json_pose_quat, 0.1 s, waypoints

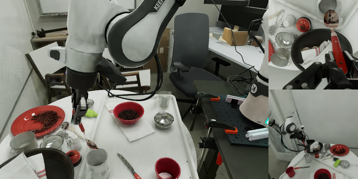R 642 207 303, 23 12 -97, -50 87 -1, 18. Camera 434 572 638, 9 -85 -52, -99 -10 0
{"arm": {"position": [0.642, 0.207, 0.303], "rotation": [0.127, -0.258, 0.957, 0.026], "gripper": 0.018}}

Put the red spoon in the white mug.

{"arm": {"position": [0.650, 0.210, 0.294], "rotation": [0.118, -0.264, 0.957, 0.033], "gripper": 0.000}}
